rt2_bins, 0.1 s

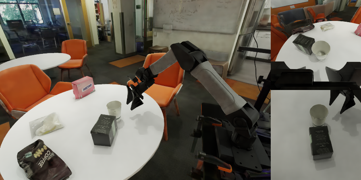R 498 -163 93, 60 62 -51, 66 -74 -13, 74. Camera 224 456 573, 31 -82 -49, -94 -35 -3

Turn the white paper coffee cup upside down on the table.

0 124 128 120 133 126 126 0
